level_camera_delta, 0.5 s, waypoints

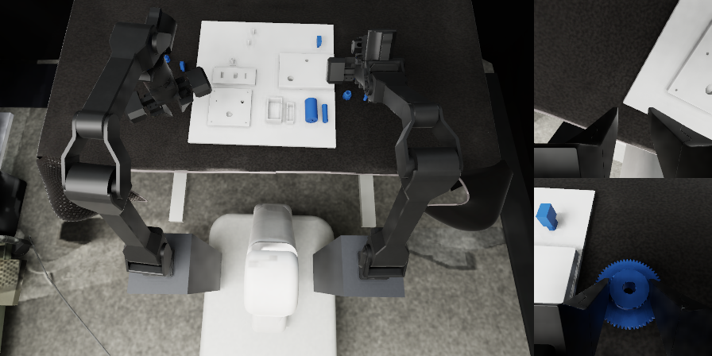R 238 793 556, 0 71 71, 100 0 0, 30. L -217 727 389, 0 100 0, 91 0 41, 24. Camera 838, 0 96 29, 100 0 0

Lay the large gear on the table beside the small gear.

R500521500500497500495 L500500500500501500501
